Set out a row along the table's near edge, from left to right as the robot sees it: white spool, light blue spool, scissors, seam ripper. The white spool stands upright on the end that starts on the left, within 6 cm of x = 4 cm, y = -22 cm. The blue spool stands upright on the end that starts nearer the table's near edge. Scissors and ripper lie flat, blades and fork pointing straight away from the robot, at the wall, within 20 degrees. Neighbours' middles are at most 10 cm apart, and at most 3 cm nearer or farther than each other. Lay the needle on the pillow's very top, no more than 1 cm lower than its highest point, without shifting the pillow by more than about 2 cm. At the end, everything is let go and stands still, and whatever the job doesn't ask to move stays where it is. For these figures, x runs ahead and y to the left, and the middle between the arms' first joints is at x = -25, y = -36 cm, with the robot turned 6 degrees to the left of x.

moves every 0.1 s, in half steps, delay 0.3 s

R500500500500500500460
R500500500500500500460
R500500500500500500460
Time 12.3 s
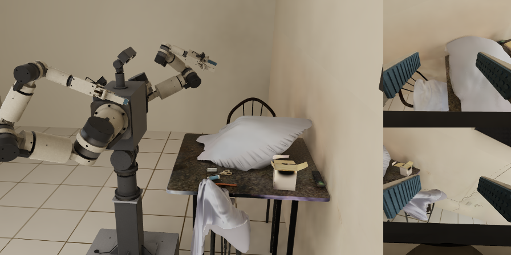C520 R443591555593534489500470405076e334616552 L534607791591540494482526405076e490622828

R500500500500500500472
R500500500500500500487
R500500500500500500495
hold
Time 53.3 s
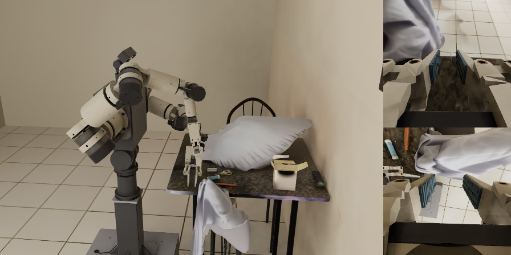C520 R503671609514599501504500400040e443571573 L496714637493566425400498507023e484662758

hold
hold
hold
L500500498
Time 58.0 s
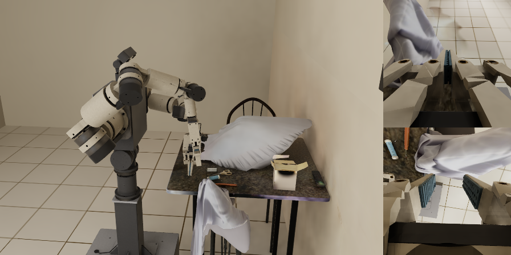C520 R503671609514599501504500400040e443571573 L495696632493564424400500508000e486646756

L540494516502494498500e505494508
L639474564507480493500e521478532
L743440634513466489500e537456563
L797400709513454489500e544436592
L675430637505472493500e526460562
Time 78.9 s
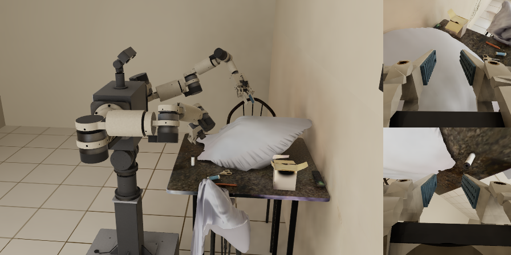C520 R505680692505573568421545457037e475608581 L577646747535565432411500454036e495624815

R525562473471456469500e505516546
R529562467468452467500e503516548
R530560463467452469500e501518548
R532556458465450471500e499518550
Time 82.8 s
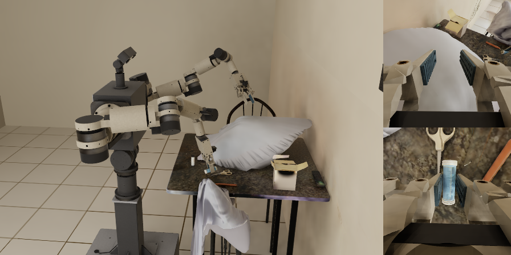C520 R520708668528595517538505408019e472606603 L577646747535565432411500454036e495624815

R477456512515492474490
R477456512513492474490
R477456512513492474490
R488476505483458468490
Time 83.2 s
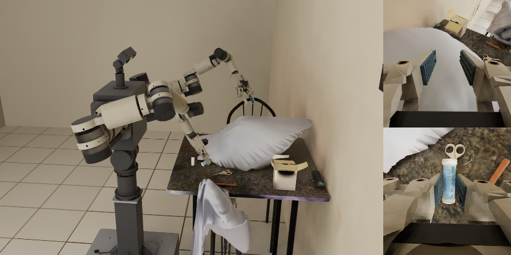C520 R515698672544584531545509411019e464591601 L577646747535565432411500454036e495624815

R501494492448426459490
R498500502472456479490
R498500502496492496490e498500502
hold
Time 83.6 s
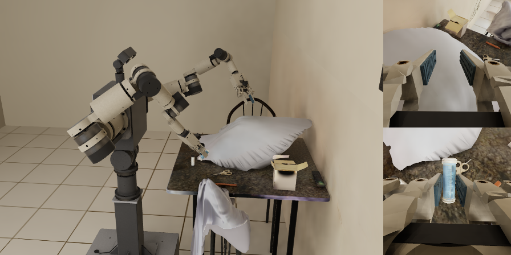C520 R512691673553575539567491426019e448579612 L577646747535565432411500454036e495624815

hold
hold
hold
R496504502502500502490e504502498
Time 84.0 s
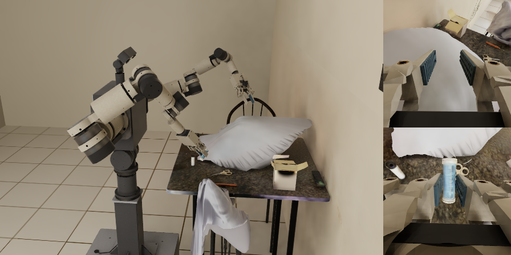C520 R512691674553575539574482435019e450579610 L577646747535565432411500454036e495624815

R489510511502496504490e510506495
R476520523505490508490e517512492
R465528532507484511490e527520487
R456532541511480513490e535528484
R451532547515478512490e539534486
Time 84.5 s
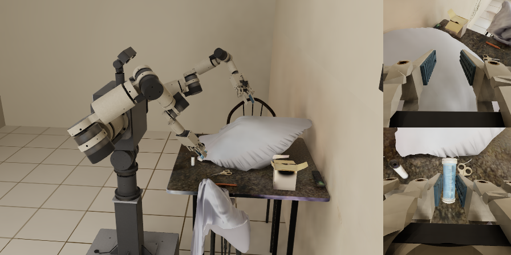C520 R510693676550576542576485437019e452581610 L577646747535565432411500454036e495624815

R439532557517474512490e542542482
R436528559522474514490e548552477
R434520563526474513490e550560475
R436510563529476509490e549568473
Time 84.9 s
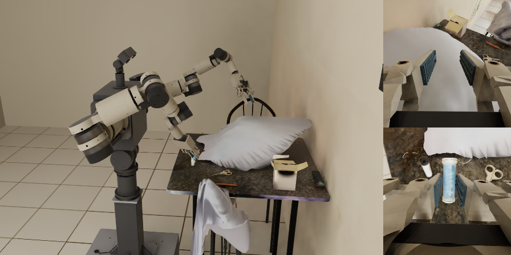C520 R500699686535575556586498449019e459587606 L577646747535565432411500454036e495624815

R440500561535478506490e547576471
R447492556537482504490e545584471
R459486550538488502490e539590472
R472480541540494500490e533596472
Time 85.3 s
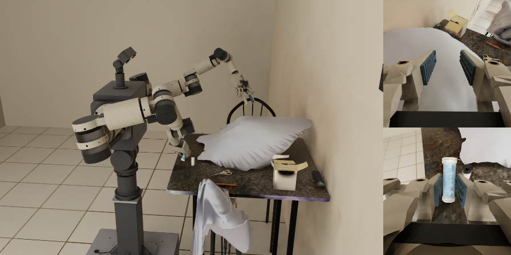C520 R486702700517563576594513469019e469601601 L577646747535565432411500454036e495624815

R485480530538500496490e527600471
R498480520537506492490e519602472
R509484507535512490490e511604473
R519492494529518489490e503604472
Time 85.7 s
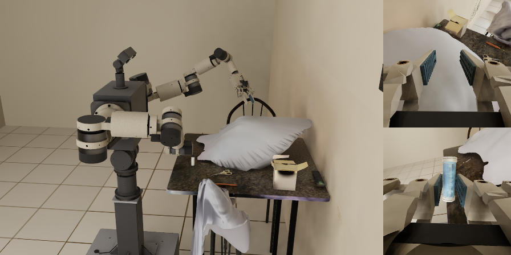C520 R478698710510537592596520482019e477620595 L577646747535565432411500454036e495624815

R528500483525524487490e495602474
R532510475519528488490e490600477
R533520464513530489490e482594478
R532528457509530489490e478588478
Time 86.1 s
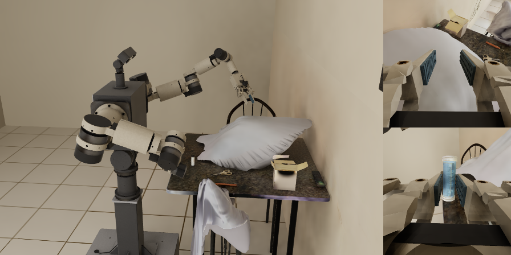C520 R481694711522511597596516476019e479642589 L577646747535565432411500454036e495624815

R529534453505530491490e474580481
R525538451499530492490e472572485
R519540452495528492490e470564485
R513538454495524494490e472556487
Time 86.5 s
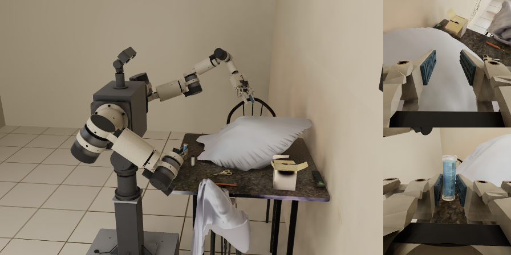C520 R488698702544499590589510456019e476661584 L577646747535565432411500454036e495624815

R510536459493522495490e475546491
R507530467494518497490e479536492
R503524476496512498490e485524493
R503514486496506498490e491512495
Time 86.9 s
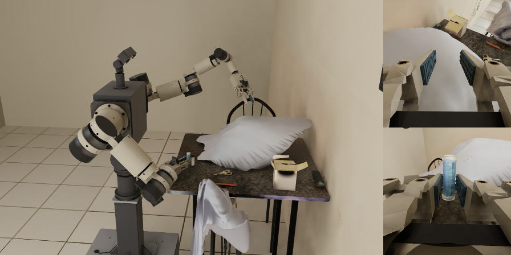C520 R492706692561498579579503439019e470674581 L577646747535565432411500454036e495624815

R499506494e498504496
hold
hold
hold
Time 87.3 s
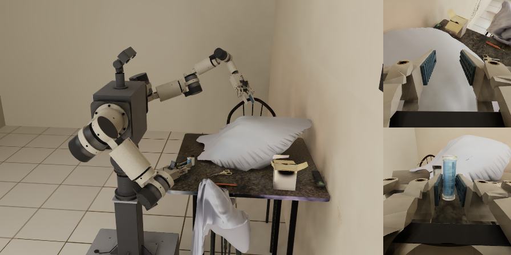C520 R493710688567500574574500433019e467679580 L577646747535565432411500454036e495624815

hold
R502502500
R500504500
R500504500
R500504500
R500504502
R500504502
